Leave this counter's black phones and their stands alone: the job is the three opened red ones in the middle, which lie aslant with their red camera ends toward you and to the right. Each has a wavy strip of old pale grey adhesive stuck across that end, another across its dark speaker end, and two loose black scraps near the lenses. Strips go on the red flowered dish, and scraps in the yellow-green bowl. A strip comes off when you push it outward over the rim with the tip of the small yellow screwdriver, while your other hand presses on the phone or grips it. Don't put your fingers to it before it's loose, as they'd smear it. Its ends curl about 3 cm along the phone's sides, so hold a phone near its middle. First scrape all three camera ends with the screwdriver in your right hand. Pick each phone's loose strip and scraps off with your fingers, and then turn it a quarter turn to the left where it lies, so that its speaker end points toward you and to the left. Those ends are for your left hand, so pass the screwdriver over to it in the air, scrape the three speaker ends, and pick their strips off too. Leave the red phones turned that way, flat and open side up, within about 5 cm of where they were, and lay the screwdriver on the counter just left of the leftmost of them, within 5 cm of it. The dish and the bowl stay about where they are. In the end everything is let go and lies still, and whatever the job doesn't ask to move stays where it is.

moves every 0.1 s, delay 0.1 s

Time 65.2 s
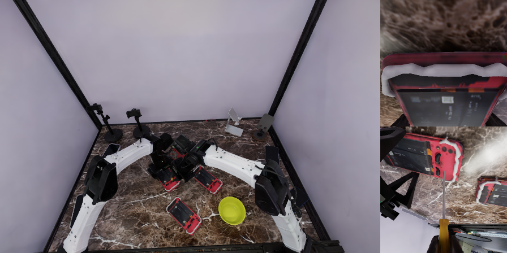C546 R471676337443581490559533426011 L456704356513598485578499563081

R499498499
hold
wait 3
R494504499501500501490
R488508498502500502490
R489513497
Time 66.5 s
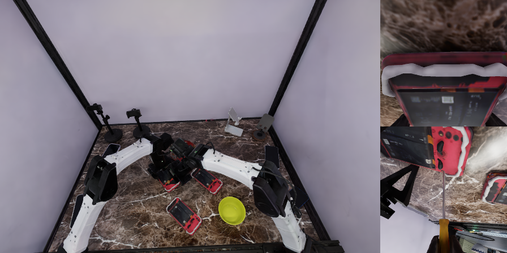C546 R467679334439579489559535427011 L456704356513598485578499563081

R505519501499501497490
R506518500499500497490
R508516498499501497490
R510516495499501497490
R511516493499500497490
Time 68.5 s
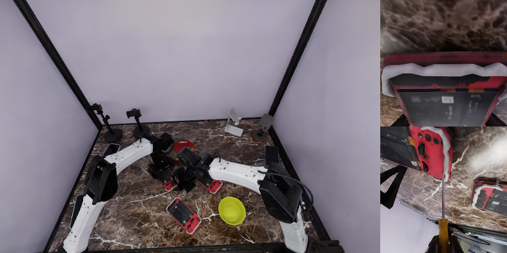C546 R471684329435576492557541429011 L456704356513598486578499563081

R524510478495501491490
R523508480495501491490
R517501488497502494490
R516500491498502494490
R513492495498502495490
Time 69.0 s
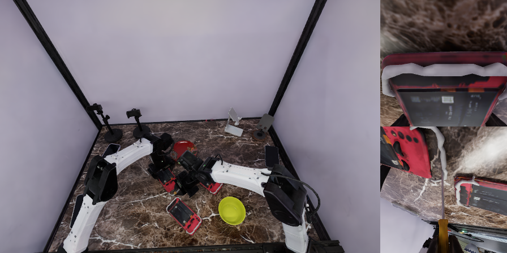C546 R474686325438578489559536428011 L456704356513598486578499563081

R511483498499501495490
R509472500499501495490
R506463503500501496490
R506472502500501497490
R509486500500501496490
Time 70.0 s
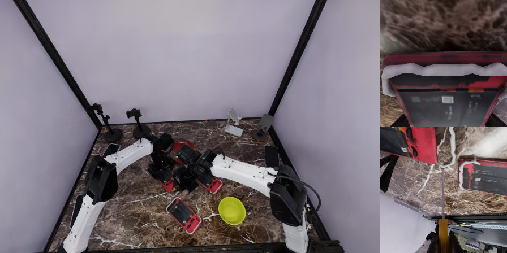C546 R475676325441580487560532427011 L456704356513598486578499563081

R506497502
R505497502
R503497502
hold
R501502500
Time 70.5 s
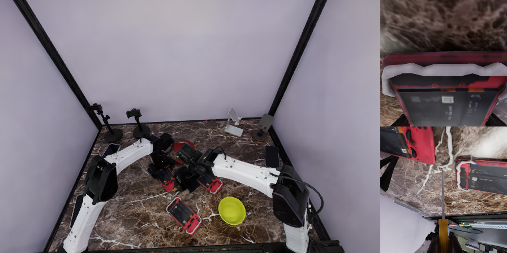C546 R476675324442580488560532427011 L456704356513598486578499563081

R501504500
R501504500
R500503500
hold
hold
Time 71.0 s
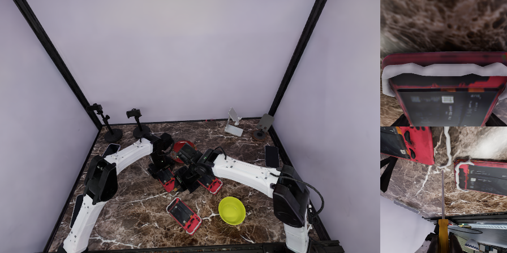C546 R476675324442581488560532427011 L456704356512598486578499563081

hold
R507494485502495498490 L500500500500500500514
R515488469503491496490 L500500500500500500514
R526488449504485492490 L500500499500501499511
R531488435505481491490 L503499495497501497500
R534493427506478490490 L505477492497502497500
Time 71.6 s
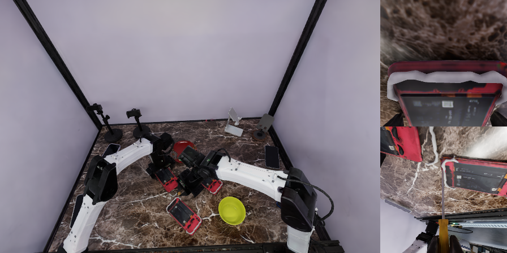C546 R481673317446583486566531432011 L455704358510599489577499564093

R537501427506477488490 L506454487496502497500
R534511440505481488490 L517451465495502496500
R528516451505484489490 L526455445495502495500
R521518467504489492490 L533471420492503496500
R515515477503492494490 L542480409491503494500
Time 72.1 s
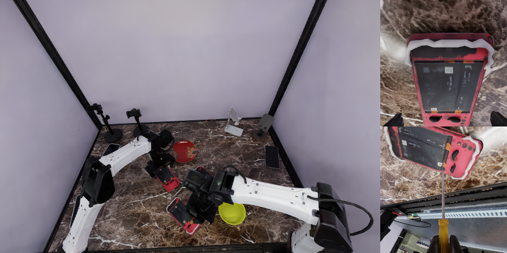C546 R494673293460589479584527453011 L457695353510599489577500564093

R508508488502495496490 L546487413492502492500
R503502494502497498490 L545492419493500491500
R501500496 L541493430493499491500
R501500496 L538494436494498491500
R501500496 L530493451494498492500
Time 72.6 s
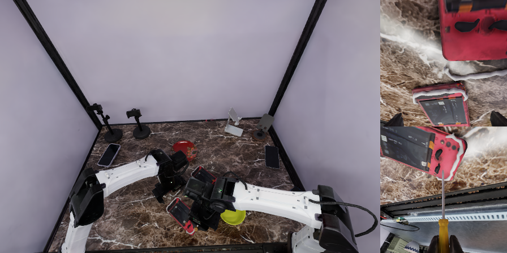C546 R497676290465591480587524458011 L471693323511598483580501559093

R501500496 L523493461494498493500
R501500496 L516492475495498494500
R501500497 L510491483495499495500
R500499499 L507491486495500496500
L505490486495501496500
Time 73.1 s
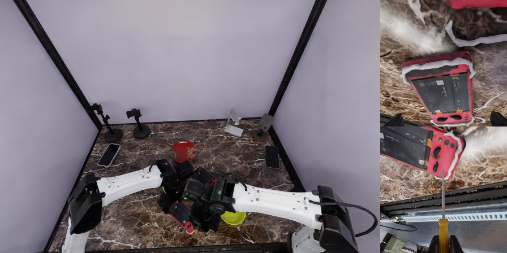C546 R497676289466592479588524459011 L477694314514598483579500562093

L505490486495501496500
L505490486495501496500
L505491487496502496500
L503494490497502497500
L500498494
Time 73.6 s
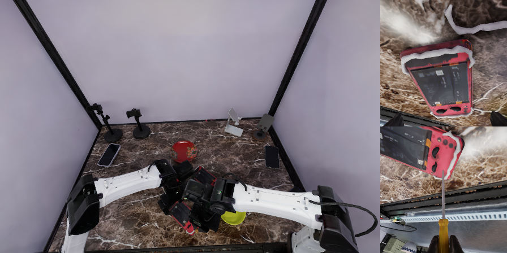C546 R497676289466592479588523459011 L479691312518596480579498561093

L499501498
L498502500
L499502501
L499502501
L499501502
L499501502
L499501502
L499501502
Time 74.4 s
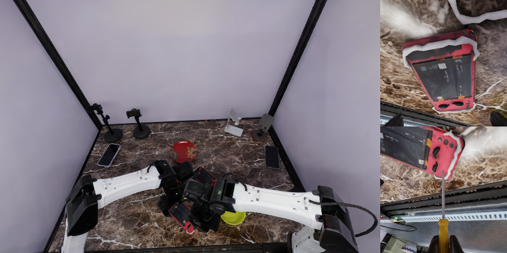C546 R497676289466592480588524459011 L479691311518596479579499561093

hold
hold
hold
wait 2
R498502500 L500505501500499501460
R497503501500499501490 L500509501500499501460
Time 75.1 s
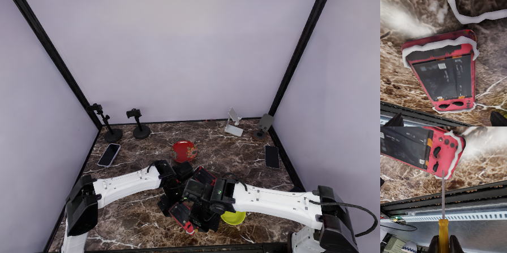C546 R497676289466592480588524459011 L479691311518596479580498560086

R496505501 L500513501500499501460
R495507501 L500517501500499501460
R494509501 L501518502500499501460
R494511501 L502519502500498501469
R493515501500499501490 L503520503500498501486
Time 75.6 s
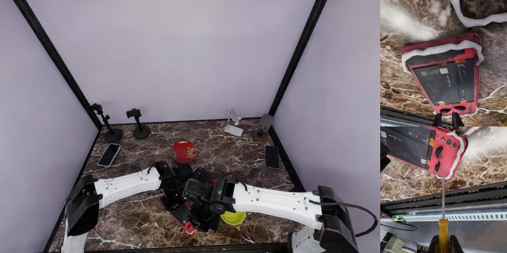C546 R496676289464591480588525460011 L479694311518596479580498560002

R493520501 L502523502
R496524500 L501525502
R500528499 L501526501
R502528498498499498490 L498525502500498503500
R502525498498499498490 L496524502500498504500
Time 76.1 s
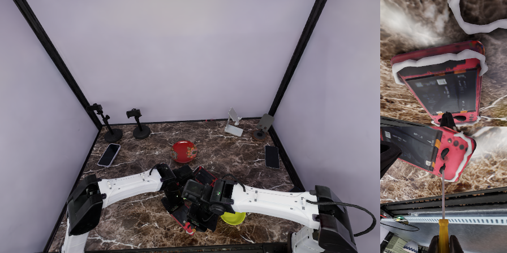C546 R495678289463591481587527460011 L479698311519596479580498560000

R501523498 L492524503500498506500
R502521497498500497490 L491524503500498507500
R505520495498500497490 L489525503500497508500
R507519493498500496490 L487525502500497508500
R509518492498500497490 L489520502500497507500
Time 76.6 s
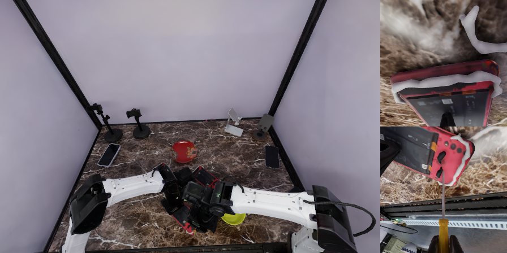C546 R495681289463591481588527460011 L477702311515597479580500561000

R508515491498500497490 L490519501499498506500
R508513491 L491519501499498506500
R508510490 L491519501499498506500
R509510490 L491519501499497506500
R510510489 L491519501499497506500
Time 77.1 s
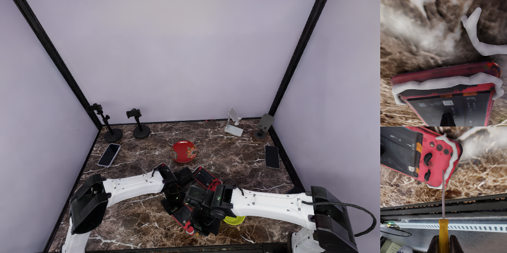C546 R498684287465591479589525461011 L477702311515597479580501561000

R511511489 L491519501499497506500
R512512488498501498490 L491519501499498506500
R514513487497501497490 L491519501499498506500
R515513485496501496490 L491519501499498506500
R516513484496501496490 L491519501499497506500
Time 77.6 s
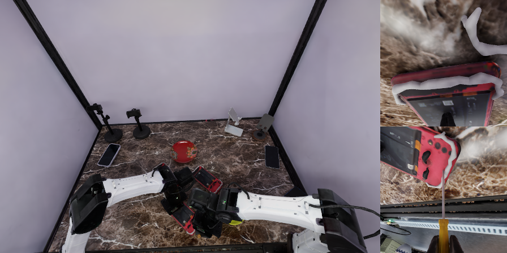C546 R499685286462591482588529462011 L477702311515597479580501561000

R518512482496502495490 L491519501499497506500
R520512481495502494490 L491519501499497506500
R521511481495502494490 L491519501499498506500
R521512482495502494490 L491519501499498506500
R520511483495502494490 L491519501499498506500
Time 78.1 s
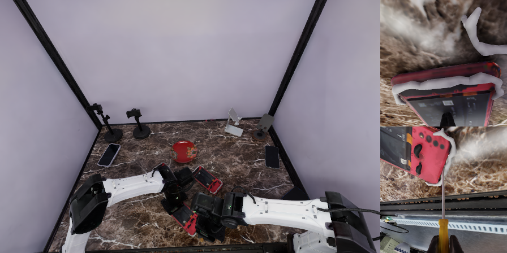C546 R502685283461590482588530462011 L477702311515597479580501561000

R518509485495501494490 L491518501499498506500
R514507489496501496490 L491518501499498506500
R511505491496501496490 L491518501499498506500
R510505492496501496490 L491518501499498506500
R507497494497501496490 L491518501499498506500
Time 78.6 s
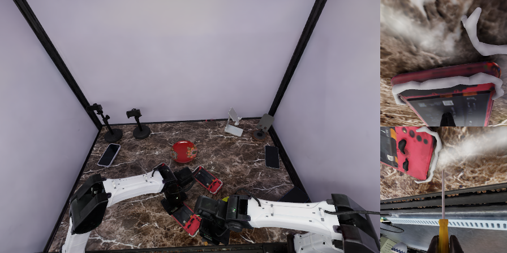C546 R505685281463591481588528462011 L477702311515597479580501561000

R503488496497501497490 L491518501499498506500
R499476499497501498490 L491518501499498506500
R496468501497501499490 L491518501499498506500
R500479499497501498490 L491518501499498506500
R505492497497501497490 L491518501499498506500
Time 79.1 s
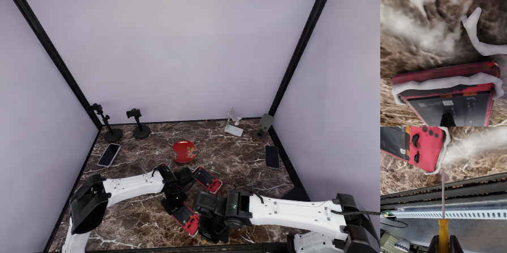C546 R503676282462591481588529462011 L477702311515597479580501561000

R509504495496501495490 L491518501499498506500
R508506496496501496490 L491518501499498506500
R505505497497502497490 L491518501499498506500
R504504497497501498490 L491518501499498506500
R503504497497501498490 L491518501499498506500
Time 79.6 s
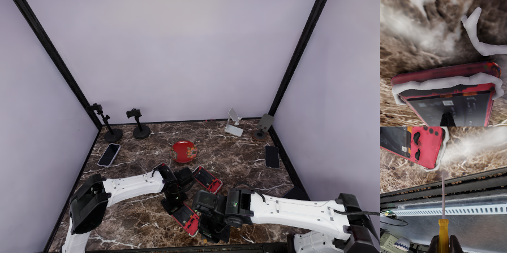C546 R504675281465591481589526462011 L477702311515597479580501561000

R503504498497501499490 L491518501499498506500
R502504498 L491518501499498506500
R502504499 L491518501499498506500
R501503500 L491518501499498506500
R501502501 L491518501499498506500
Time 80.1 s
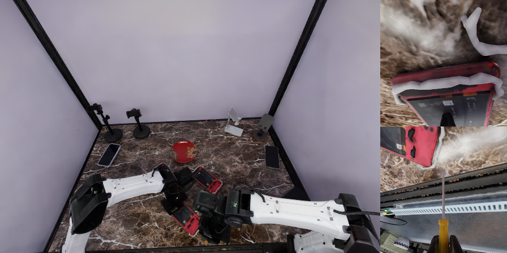C546 R505675280465591478589525461011 L477702311515597479580501561000

R500501501 L491518501499498506500
L491518501499498506500
L491518501499498506500
L491518501499498506500
L491518501499498506500
R492501508 L491518501499498506500
R485502514501498500490 L491518501499498506500
R479506519501498501490 L491518501499498506500
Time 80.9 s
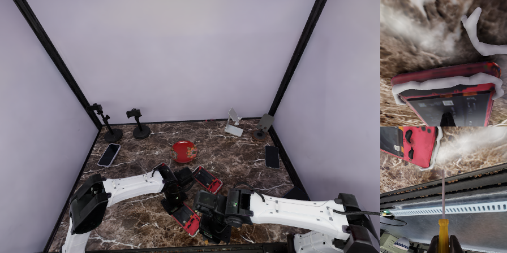C546 R505676281466591478589523460011 L477702311515597479580501561000

R473508520502498503490 L491518501499498506500
R479509513502498504490 L491518501499498506500
R484509508503498505490 L491518501499498506500
R487508504503498505490 L491518501499498506500
R492511503502498504490 L491518501499498506500
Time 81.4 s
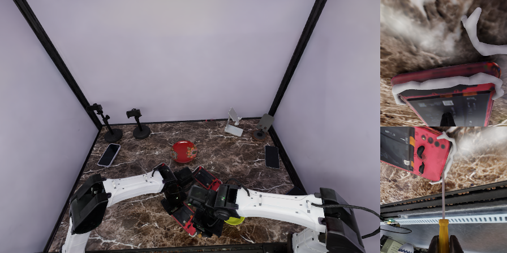C546 R499681286465591479588524459011 L477702311515597479580501561000

R496513501 L491518501499498506500
R497512501501498501490 L491518501499498506500
R497509500 L491518501499498506500
R497508500501498500490 L491518501499498506500
R500507498 L491518501499498506500
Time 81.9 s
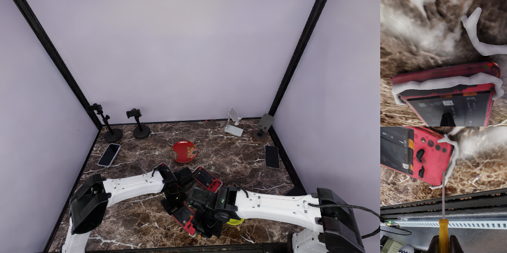C546 R499684286464591479588525459011 L477702311515597479580501561000

R503507496 L491518501499498506500
R505506494 L491518501499498506500
R506507493 L491518501499498506500
R509511491 L491518501499498506500
R512515489500498498490 L491518501499498506500
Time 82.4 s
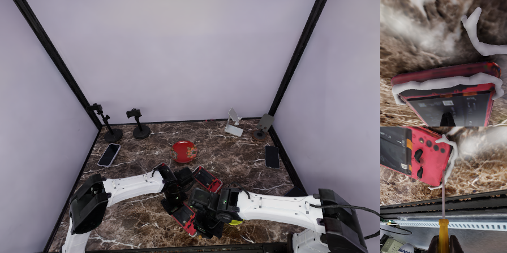C546 R500685285462590480587527459011 L477702311515597479580501561000

R513515487500498497490 L491518501499498506500
R514513487500498496490 L491518501499498506500
R513507488500499496490 L491518501499498506500
R516506486500499495490 L491518501499498506500
R517505484499499494490 L491518501499498506500
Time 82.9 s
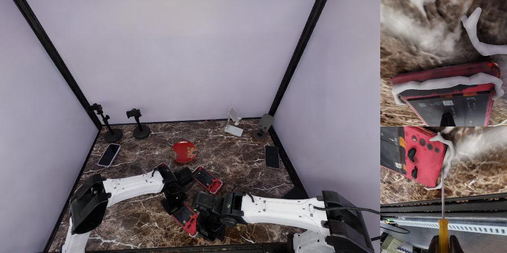C546 R501687284460589480587530460011 L477702311515597479580501561000

R518504483499499494490 L491518501499498506500
R518503485499499494490 L491518501499498506500
R516502488499500494490 L491518501499498506500
R514501490499500495490 L491518501499498506500
R512501492500499495490 L491518501499498506500
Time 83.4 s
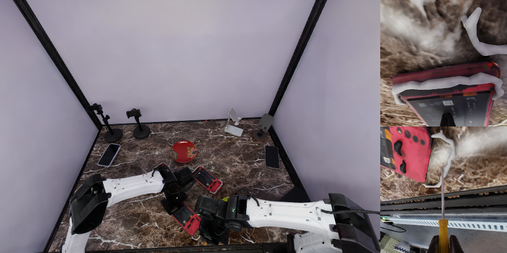C546 R504686281461590479587528460011 L477702311515597479580501561000

R509491494500499495490 L491518501499498506500
R505481497500499496490 L491518501499498506500
R502471499500499496490 L491518501499498506500
R498462501 L491518501499498506500
R498470501 L491518501499498506500
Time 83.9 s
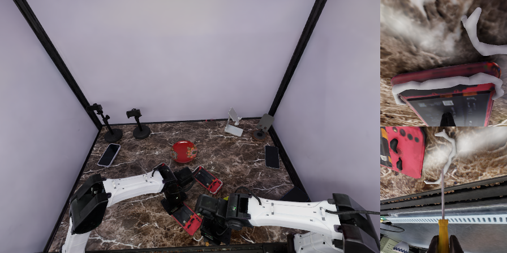C546 R505681281464591478588525459011 L477702311515597479580501561000

R501483500 L491518501499498506500
R505494498 L491518501499498506500
R503496498 L491518501499498506500
R501495499 L491518501499498506500
R499495500 L491518501499498506500
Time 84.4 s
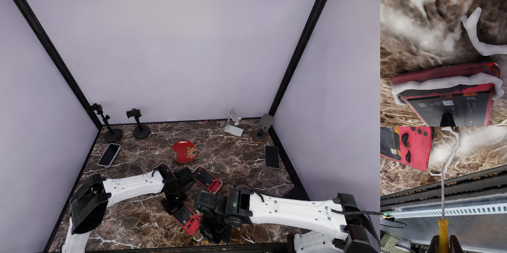C546 R506677280466591478588523459011 L477702311515597479580501561000

R498495501 L491518501499498506500
R498495501 L491518501499498506500
R498498501 L491518501499498506500
R500500500 L491518501499498506500
L491518501499498506500
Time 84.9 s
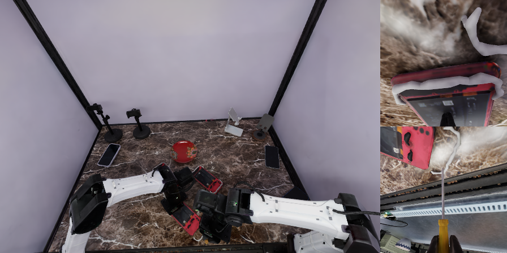C546 R505676281466591478588523459011 L477702311515597479580501561000

L491518501499498506500
L491518501499498506500
L491518501499498506500
L491518501499498506500
L491518501499498506500
L491518501499498506500
R503480508499500502490 L496503500499499503500
R507460515498501503490 L500488500500500500500
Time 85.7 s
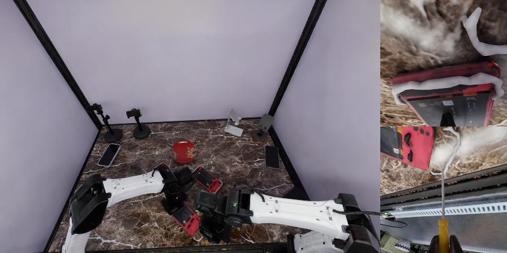C546 R505676281466592479588523460011 L477702311515597479580501561000

R516459536495504507490 L505470506502501499500
R527469553492506509490 L509453512505502499500
R538489561488506509490 L524455532513507495500
R539498560486504510490 L536468548519511492500
R533499556485501513490 L540487558523514493500
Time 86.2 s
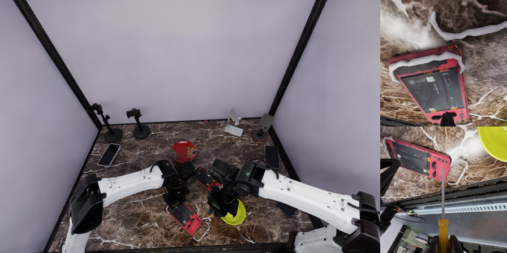C546 R512665300456587480581529449011 L482692316518597486581493559000

R529499556485500514490 L541503563525514495500
R527499556485500516490 L542506566527515495500
R527498556486501517490 L547500569529516492500
R521511541488500515490 L549493567529515489500
R514523528490499513490 L547490563527514489500
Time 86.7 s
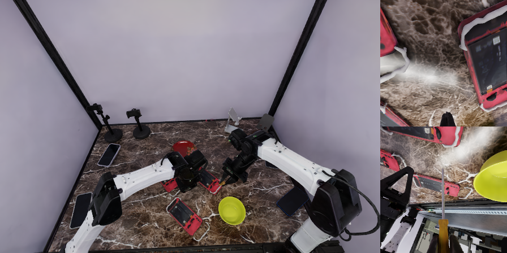C546 R526667331442577474571532437011 L497694340525596512588472538000

R506526511491498511490 L537491550522511491500
R501521505492499509490 L530490539518509493500
R500513501494500508490 L520490525513506495500
R500507500495501506490 L515489516509504496500
R499504499496502505490 L513488512507502496500
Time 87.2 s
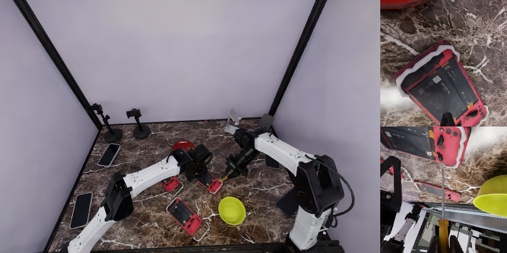C546 R528674334439572468571533438011 L504695352531592524590464524000

R499504498495502504490 L512489510506502495500
R499504498495502504490 L510491509505501496500
R499504498495502504490 L509492508504501496500
R500504498495502504490 L508493507504501497500
R500503499496502502490 L507494505503500497500
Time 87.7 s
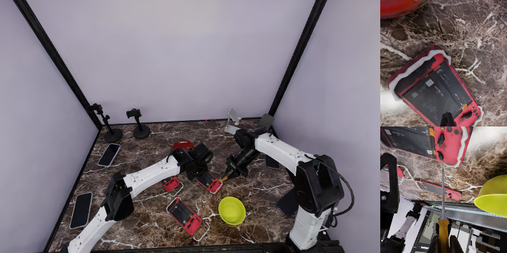C546 R528674334437570467570533437011 L506693353533591526590461521000

L505496504
L502499502
hold
hold
hold
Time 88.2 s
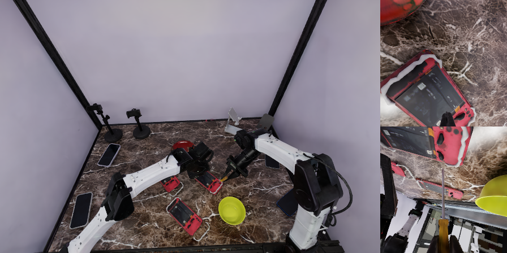C546 R527675334435568466568533435011 L507692355535589529589459520000

hold
R502507502502498500490 L499516500
R504514503503496501490 L498530501499498500500
R504518504503497500490 L498535500
R503521504502499500490 L496531499
R502518503 L494524499498498502500
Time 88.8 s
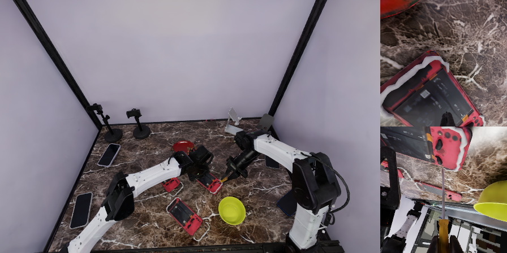C546 R528678334435568466569534436011 L507698355534590528589459520000

R502515503 L490524497497498504500
R502512503501500500490 L482531493495498508500
R502511502 L477539490493498511500
R502510501 L473543487491498513500
R503508499 L469547486490498515500
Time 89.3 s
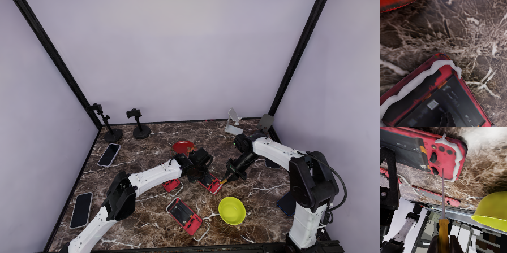C546 R528683335435568466569534436011 L506702355533590528589461521000

R506506496500500499490 L469547486490498515500
R509505493 L470546486490498515500
R511505491 L471546486491498514500
R512506489500499497490 L471546486491498514500
R513507488500498496490 L471546486491498514500
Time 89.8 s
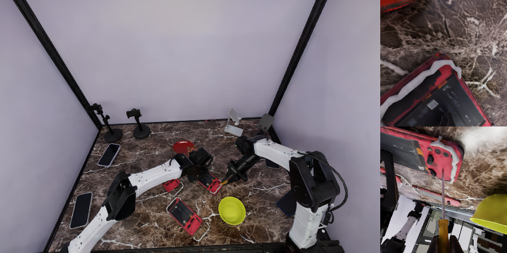C546 R529684334432565467567536435011 L506702355533590528589461521000

R515507487500498495490 L471546486491498514500
R516508485499498494490 L471546486491498514500
R517509484499498493490 L471546486491498514500
R518508484499498492490 L471546486491498514500
R519507484499498492490 L471546486491498514500
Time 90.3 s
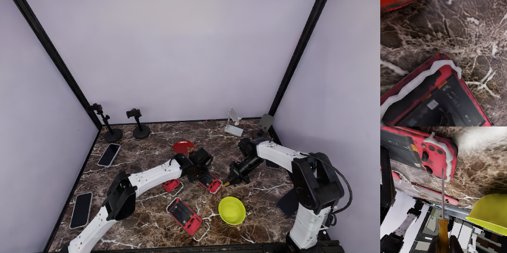C546 R530684332430563467566539435011 L506702355533590528589461521000

R519507484499498492490 L471546486491498514500
R520507483498499491490 L471546486491498514500
R521506482497499491490 L471546486491498514500
R523506480496499490490 L471546486491498514500
R524506480496499490490 L471546486491498514500
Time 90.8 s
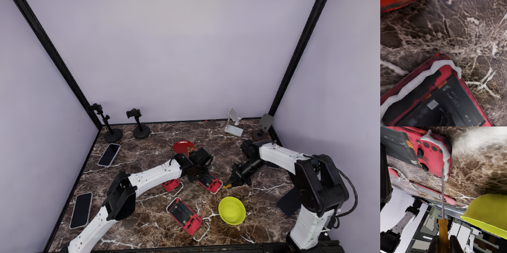C546 R532685330429562468565542437011 L506702355533590528589461521000

R524505479496499490490 L471546486491498514500
R519503483498498492490 L471546486491498514500
R516500486499498493490 L471546486491498514500
R513499488499498493490 L471546486491498514500
R511498490499498494490 L471546486491498514500
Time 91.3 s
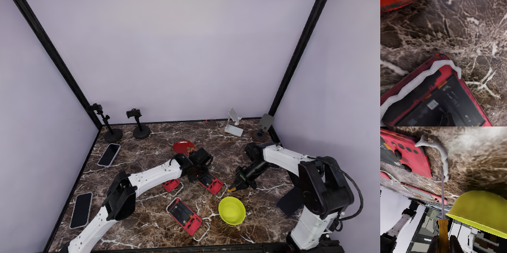C546 R537686327431565467566538435011 L506702355533590528589461521000

R508489492499498494490 L471546486491498514500
R506480495499498494490 L471546486491498514500
R504469498500499495490 L471546486491498514500
R501460502501499496490 L471546486491498514500
R501467500502499496490 L471546486491498514500
